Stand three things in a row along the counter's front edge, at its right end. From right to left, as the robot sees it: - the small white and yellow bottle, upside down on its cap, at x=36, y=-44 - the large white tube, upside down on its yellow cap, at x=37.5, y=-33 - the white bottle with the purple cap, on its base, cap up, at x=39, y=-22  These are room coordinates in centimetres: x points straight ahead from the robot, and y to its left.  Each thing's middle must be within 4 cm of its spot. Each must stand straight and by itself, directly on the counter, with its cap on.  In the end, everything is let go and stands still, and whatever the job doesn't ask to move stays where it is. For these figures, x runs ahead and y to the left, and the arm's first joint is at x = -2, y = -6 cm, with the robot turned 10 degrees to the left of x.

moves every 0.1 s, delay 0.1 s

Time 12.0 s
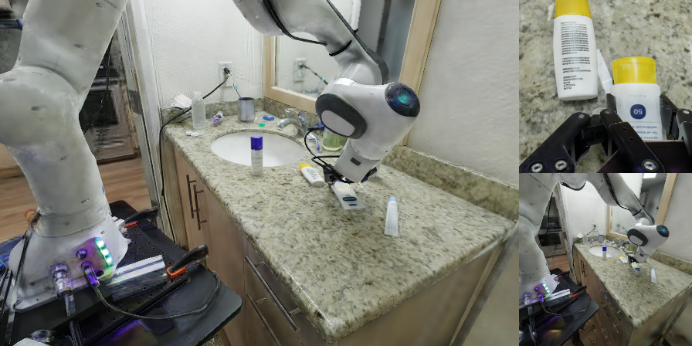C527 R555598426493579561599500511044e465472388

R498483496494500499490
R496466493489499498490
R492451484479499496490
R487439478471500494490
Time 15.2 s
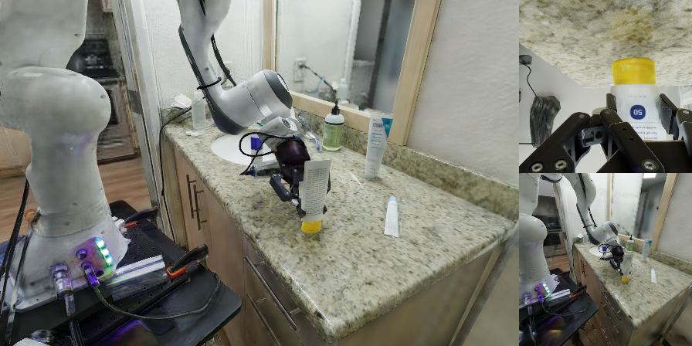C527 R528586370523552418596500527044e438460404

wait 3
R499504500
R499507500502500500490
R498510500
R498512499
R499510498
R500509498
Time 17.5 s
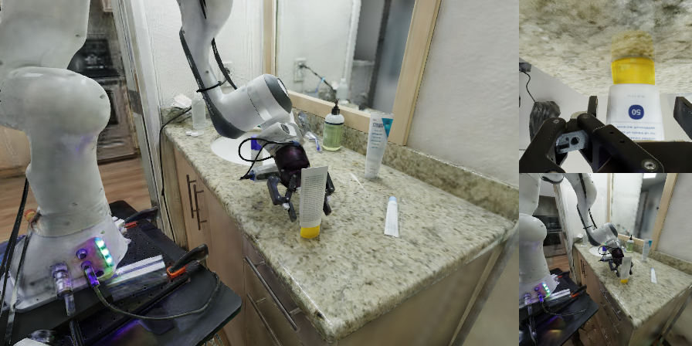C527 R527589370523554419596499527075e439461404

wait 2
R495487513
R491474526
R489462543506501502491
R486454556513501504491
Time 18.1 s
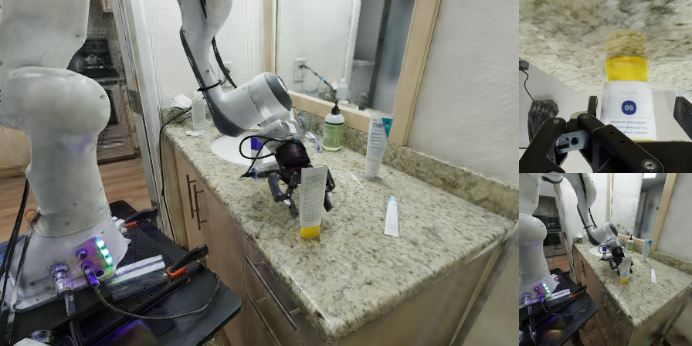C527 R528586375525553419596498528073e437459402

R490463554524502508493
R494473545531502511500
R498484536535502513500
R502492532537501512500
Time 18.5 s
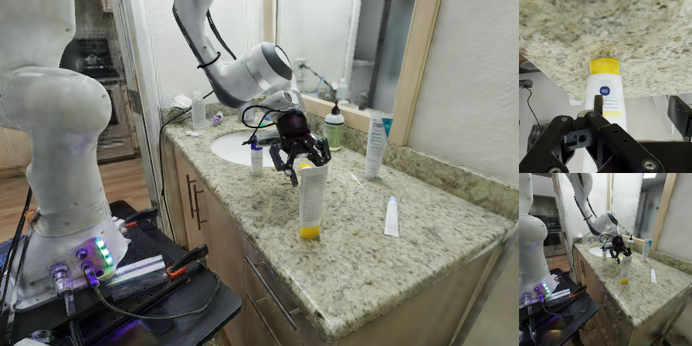C527 R529578390521570431596497527066e433454395

R504495533538500512500
R504496535538500511500
R505496537538500511500
R506496539537499511500
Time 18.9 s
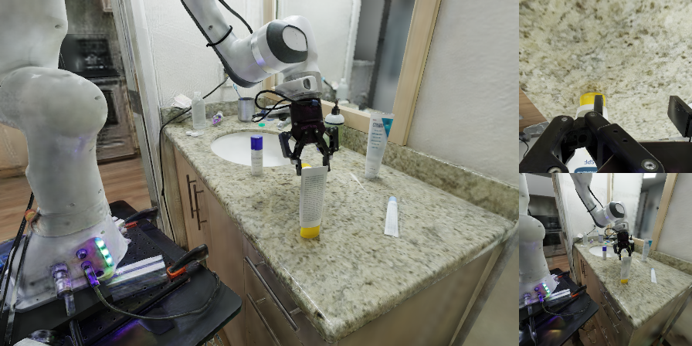C527 R532577400510593466597498524066e432451385

R507496539537499510500
R508496540537499509500
R510496540536499509500
R512497539536499509500
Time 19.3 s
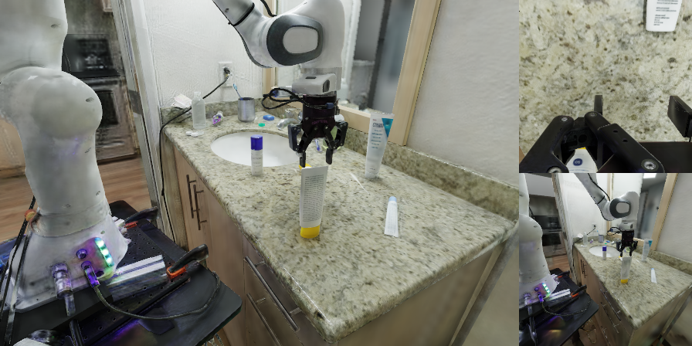C527 R535576409501600499597499523066e434451383

R512501539535499509500
R511503540535499510500
R510509542534499510500
R510513543535499510500
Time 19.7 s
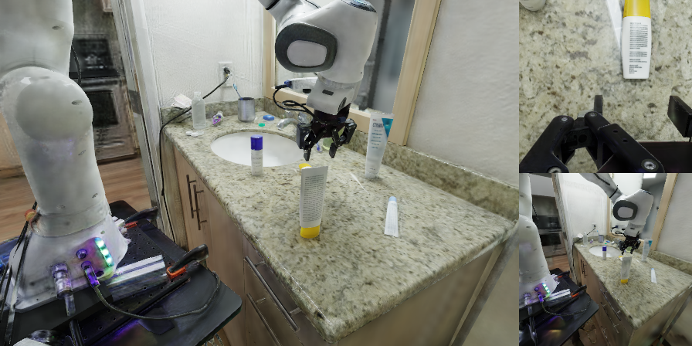C527 R538575419494594535598498521066e439454384

R506522539530499509500
R504528534525499507500
R502522525516499505500
R501512519510499503500
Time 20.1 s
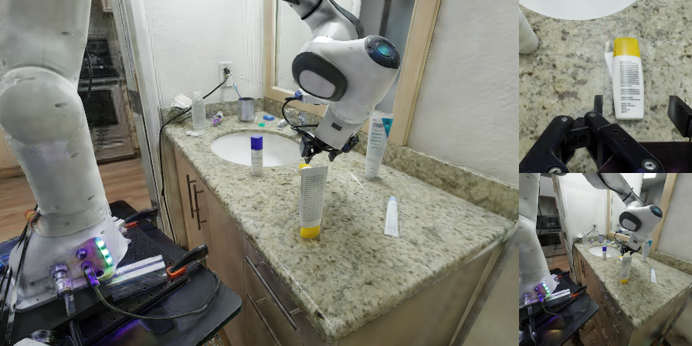C527 R540583428487578561598500521066e450460387

R501501515506499502500
R500494513505499501500
R499492511504499500500
R499493509504500501500
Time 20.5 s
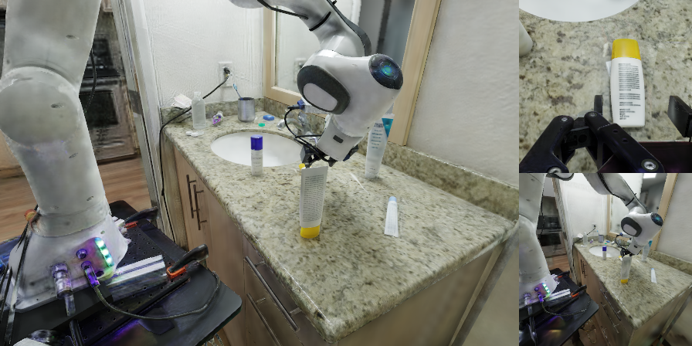C527 R540585429486577562598501522066e453462389

R498495507503500501500
R498497504
R498499502
hold
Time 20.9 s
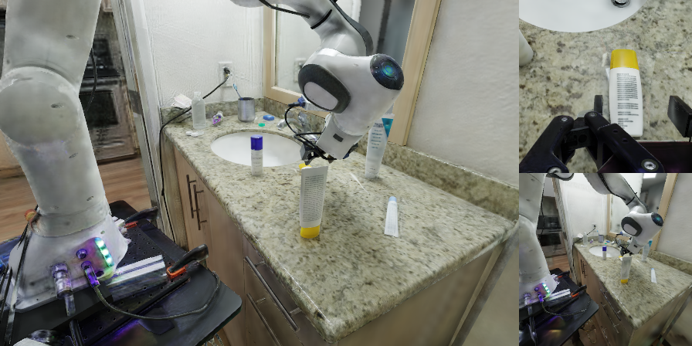C527 R540583431485575565598501522066e453462389

hold
hold
R498511504
R497521509
R495532514
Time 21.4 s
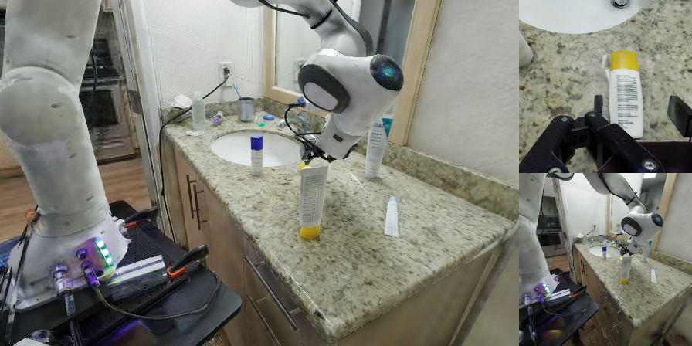C527 R540584433485574565598501522066e454463389

R495539515
R497539514
R500536512
R503525507498501498500
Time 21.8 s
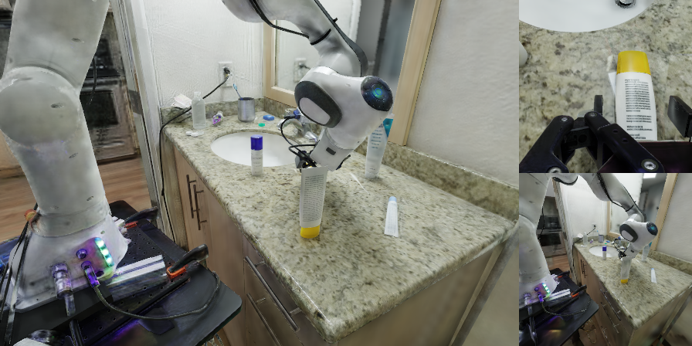C527 R537594437483573566597502522066e457466392

R505515503498501498500
R506507500498501498500
R506503500498501498500
R506503499498501498500
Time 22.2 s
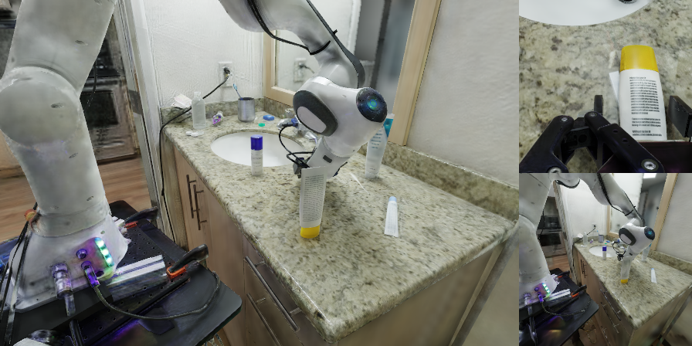C527 R537596438483573566597502522066e458468394

R505503499498501498500
R504503500498500498460
R502503501499500499460
R501502501499500499460
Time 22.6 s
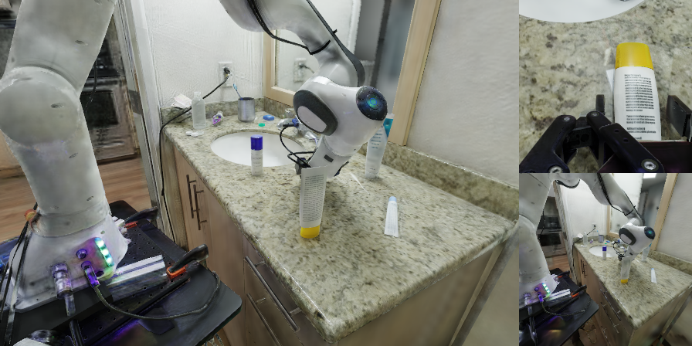C527 R538597438485574565598501522058e458468394

R500502500499500500460
R500502500499500500460
R500502500500500500460
R500502499500500500460
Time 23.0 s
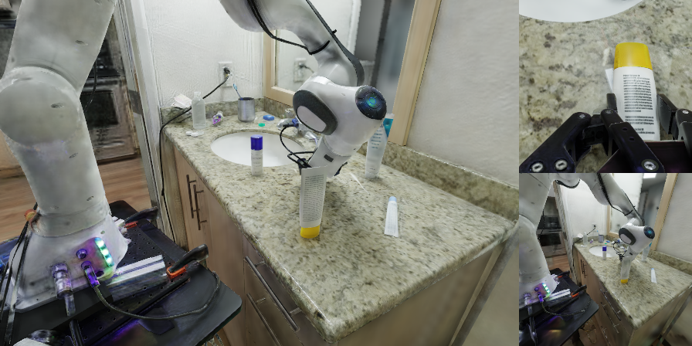C527 R538597438485575565598500522043e458468394

R499502499
R499502499
R499502499
R499502499
R499502499
R499502499
R499502499
hold
R499483498498501501490
R499465496496502501490
R499438494493503502490
R498413493492504503490
R497395492491505504490
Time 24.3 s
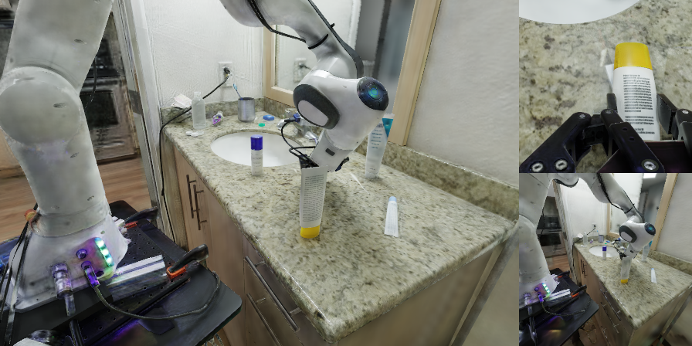C527 R540592437486577562598501520043e455466393

R494388490491506504490
R490390481488507506490
R488396472485509508490
R488410457479512510490
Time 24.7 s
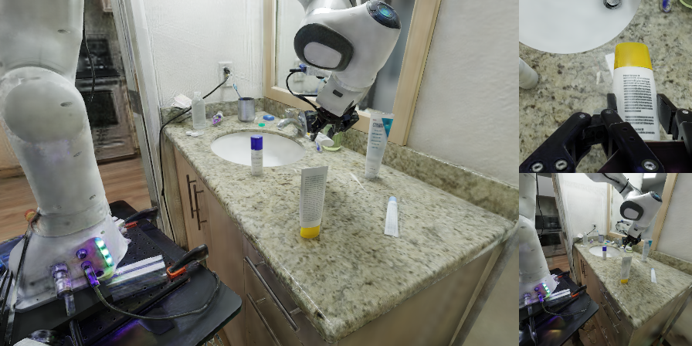C527 R542564435488583554599505515043e443456386

R490423446474515511490
R492443437470517511490
R494459432469518511490
R495474429468518511490
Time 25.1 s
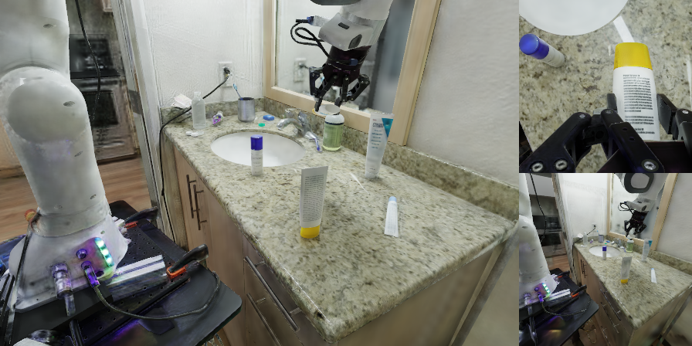C527 R540544421485592535599516500043e436451379

R496482428467519512490
R498485426466519511490
R501486426465519511490
R503486425464519511490
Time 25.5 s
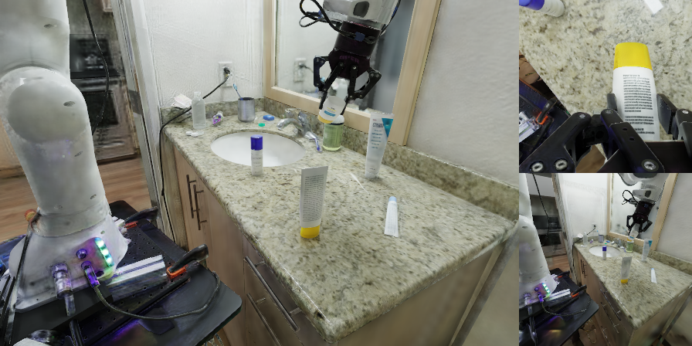C527 R539540400477597506594524476043e438452380

R503486425464520511490
R504485424464520510490
R505485424464520510490
R505490423464519510490
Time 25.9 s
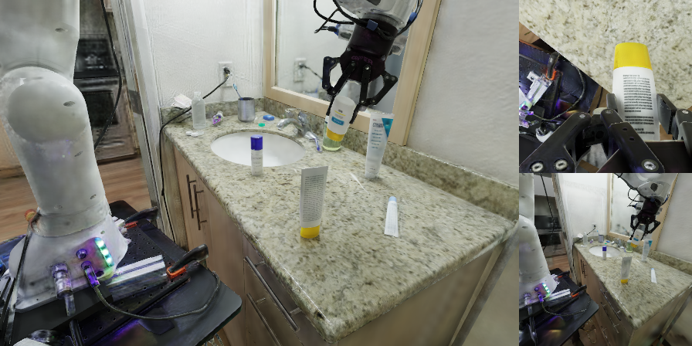C527 R538540383467593484587523456043e444456384

R505495423464519510490
R504514426465519509490
R503529430465518509490
R502547442471515507490
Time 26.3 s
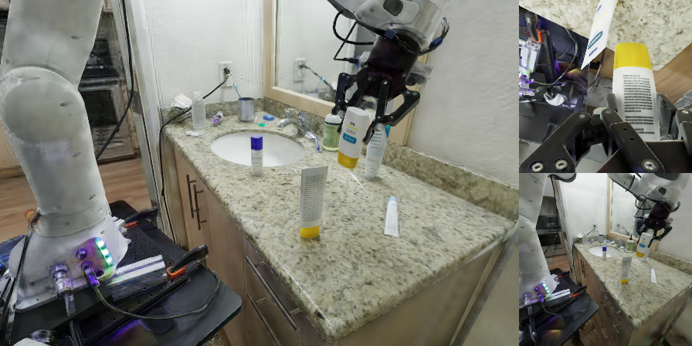C527 R539545363454581463576515437043e455464390

R502558453475512506490
R503564465481509503490
R505566473485506501490
R505555481489505500490
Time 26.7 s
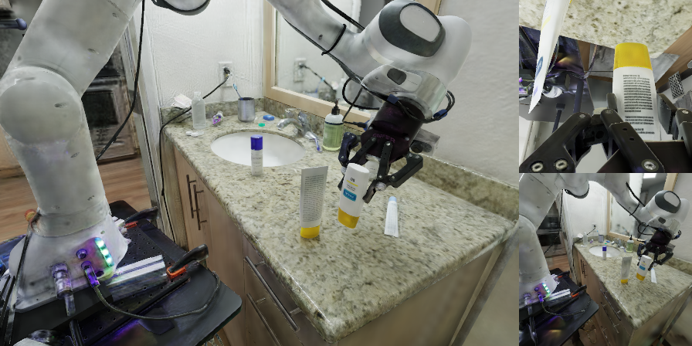C527 R538570350443567452568505427043e467478395

R504545487493504499490
R504522492496504498490
R505504495498504497490
R505491497499504497490
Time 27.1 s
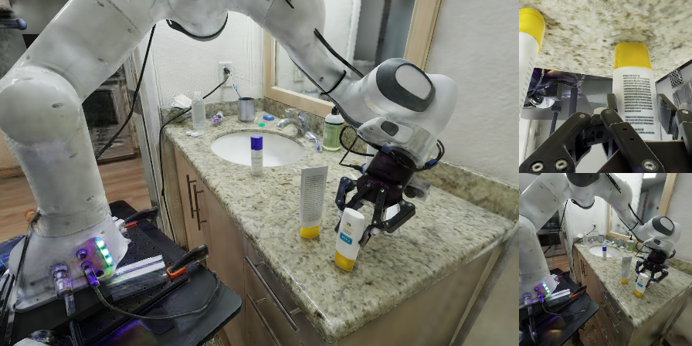C527 R538583348442563448568503427043e472486397

R505489498500504497490
R503490497499504497490
R502490497499504497490
R501490498499503498490
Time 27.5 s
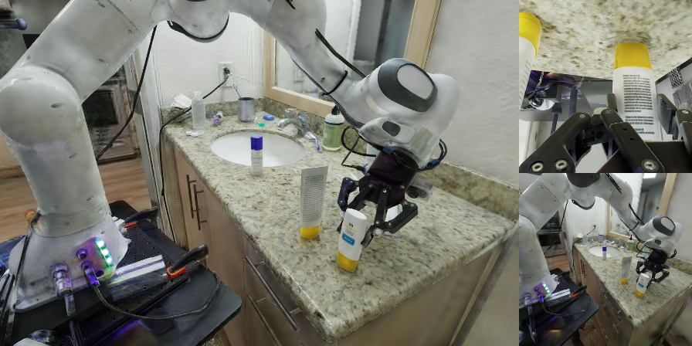C527 R539583347442564449567501426043e473486397

R499491500
R497492501
R496494502
R497496501
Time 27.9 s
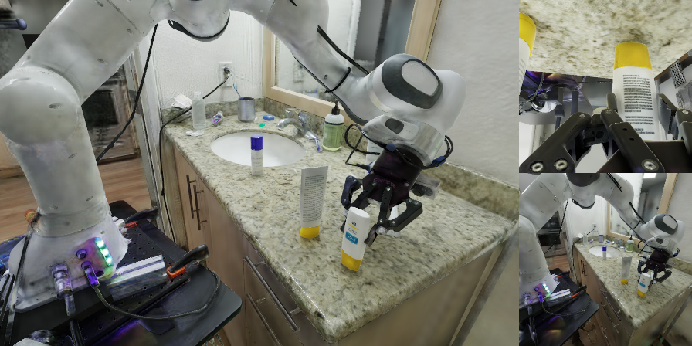C527 R540581347442565450565500424043e473486396

R497498500
R498499498
R498500497
R499500497
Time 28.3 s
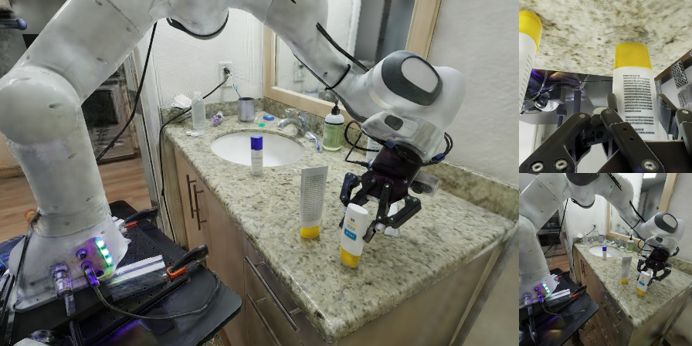C527 R540581348442565451565500424043e473485396

R499500497
R499500498
hold
hold
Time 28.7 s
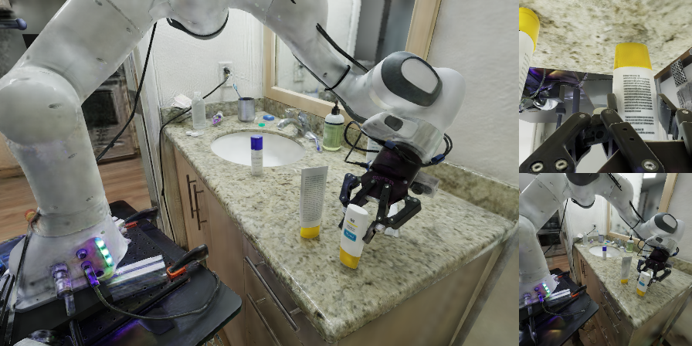C527 R539581347442564450565500424043e473485396

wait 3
R500503500
R500506500501500499490
R499509499
R500511499501500498490
R501510499
R501507500
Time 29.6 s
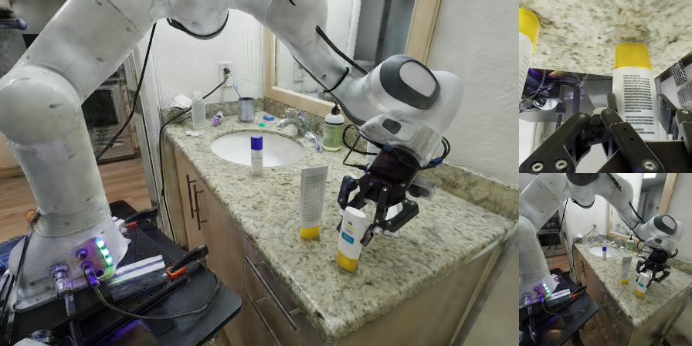C527 R538582347442564450565500424043e473485396

R502505500
R503504501
R503503501
R503503501
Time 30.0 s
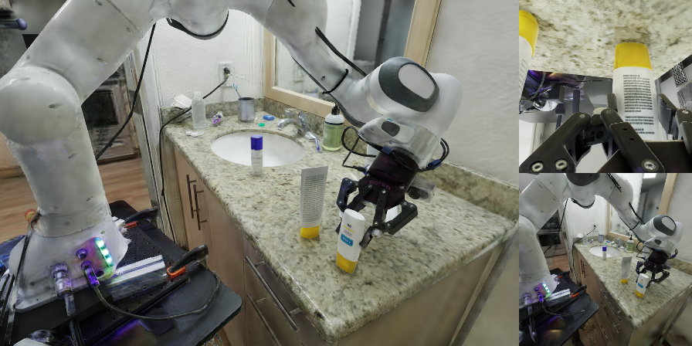C527 R538583347442564450565500424043e473485396

R502503501501501498528
R501503501501501499528
R500502501501501499528
R500502501501501499521
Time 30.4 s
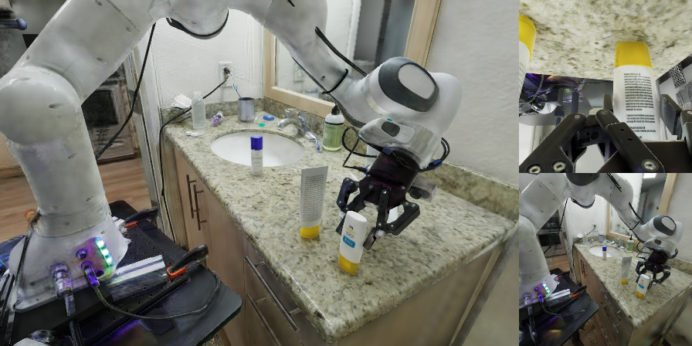C527 R539583346443565450566499424054e473485396

R500502501501501500512
R499502501
R499502501
hold
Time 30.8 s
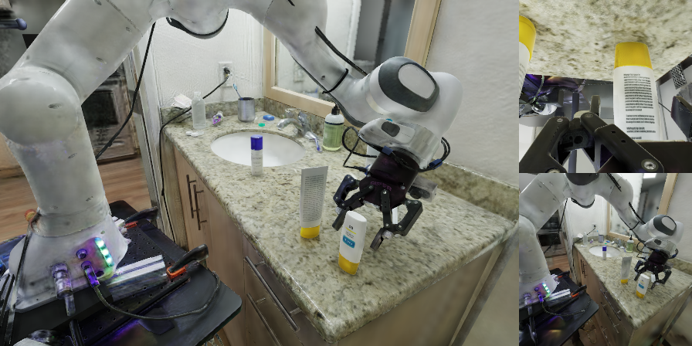C527 R539584347443565450565499424071e472485396

hold
hold
hold
R510485509
R520470517
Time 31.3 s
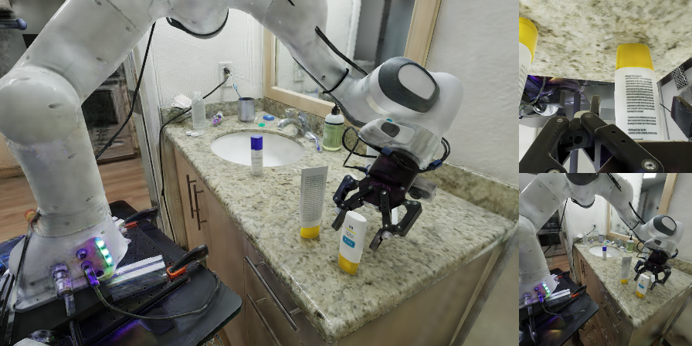C527 R539584347443565451565500424071e472485396

R523447531500498500500
R524431541500496501500
R508423548500493501493
R493419551500491502493
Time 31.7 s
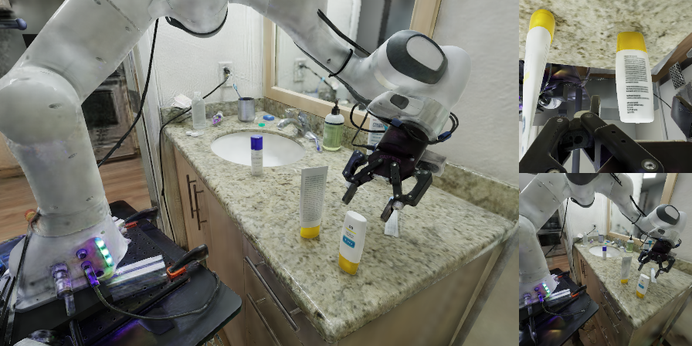C527 R545568357444567451566499425069e470482397

R478420553498488502495
R470421551497486502500
R463430555497483502500
R457439558497480503500
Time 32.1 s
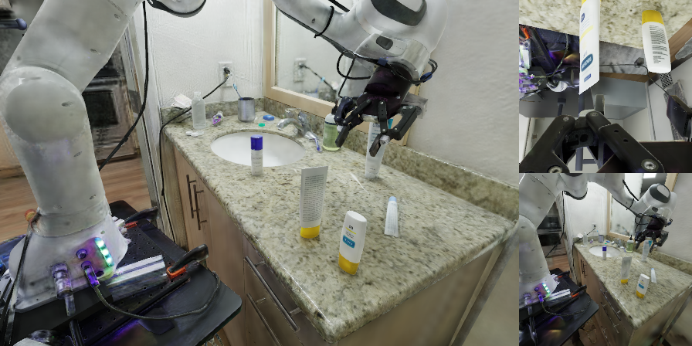C527 R541548373450568446573500431064e462475400

R453454563497477503500
R450465566497475502500
R449478568496473501500
R449487568496473500500
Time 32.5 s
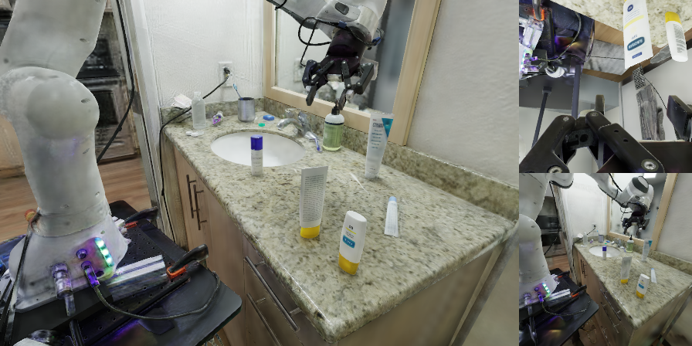C527 R530535395462567437586501449064e448465403

R450492568495473500500
R452496567496472499500
R456497567496472498500
R459497568496472498500
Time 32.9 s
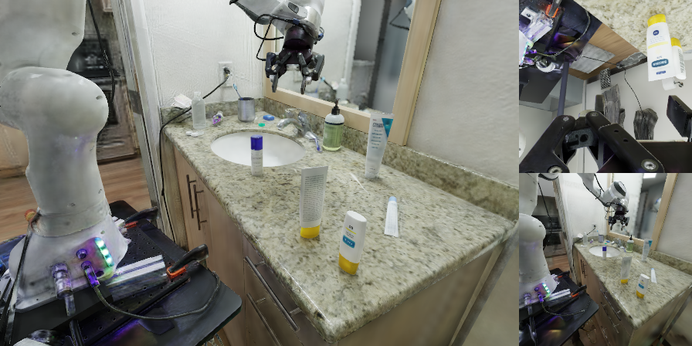C527 R512533423482566427598503478064e435459405

R462499569497471497500
R464501570497471497500
R468517565498471497500
R471532561498471497500
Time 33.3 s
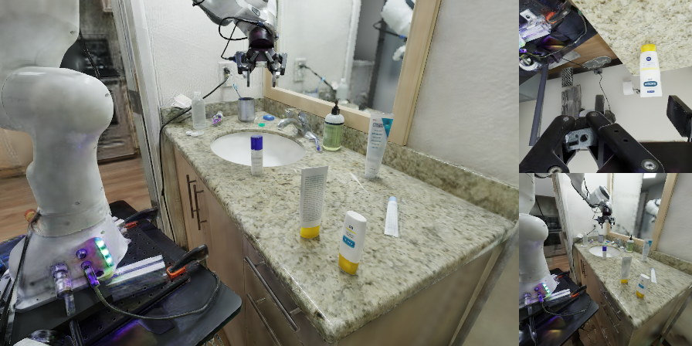C527 R498534447504566425600502507064e427458408

R484556540497476498500
R495575522496480498500
R508587501496486497500
R515592489496489497500
